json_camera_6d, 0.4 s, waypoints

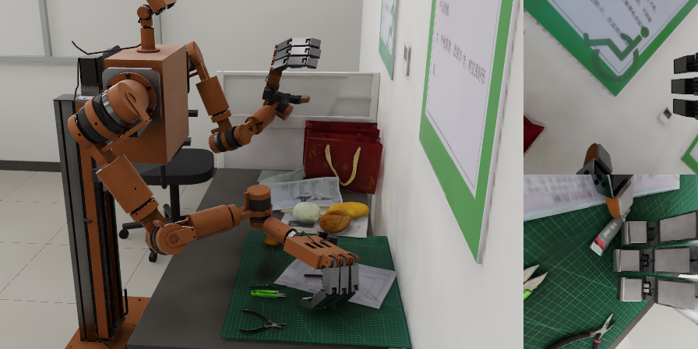R 177 329 1607, -14 91 38, 20 -35 92, 14, tips -137 -60 122, -118 -80 115, -90 -102 116, -69 -127 103. L 168 -316 2195, 92 38 6, 37 -85 -38, 121, tips -131 38 143, -217 178 106, -191 209 105, -162 233 93. Camera 866, 0 -94 -34
{"right": {"position": [0.177, 0.329, 1.607], "rotation": [-0.970, -0.207, 0.129, 0.196, -0.351, 0.915], "gripper": 0.014, "thumb": [-0.137, -0.060, 0.122], "index": [-0.118, -0.080, 0.115], "middle": [-0.090, -0.102, 0.116], "ring": [-0.069, -0.127, 0.103]}, "left": {"position": [0.168, -0.316, 2.195], "rotation": [0.095, -0.369, 0.924, 0.375, -0.847, -0.377], "gripper": 0.121, "thumb": [-0.131, 0.038, 0.143], "index": [-0.217, 0.178, 0.106], "middle": [-0.191, 0.209, 0.105], "ring": [-0.162, 0.233, 0.093]}}

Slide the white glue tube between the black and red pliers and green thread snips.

{"right": {"position": [0.171, 0.331, 1.604], "rotation": [-0.965, -0.218, 0.146, 0.217, -0.346, 0.913], "gripper": 0.013, "thumb": [-0.137, -0.060, 0.122], "index": [-0.119, -0.081, 0.115], "middle": [-0.089, -0.101, 0.116], "ring": [-0.069, -0.127, 0.103]}, "left": {"position": [0.169, -0.317, 2.198], "rotation": [0.094, -0.372, 0.923, 0.375, -0.846, -0.379], "gripper": 0.121, "thumb": [-0.132, 0.038, 0.143], "index": [-0.216, 0.178, 0.107], "middle": [-0.191, 0.208, 0.106], "ring": [-0.162, 0.233, 0.093]}}
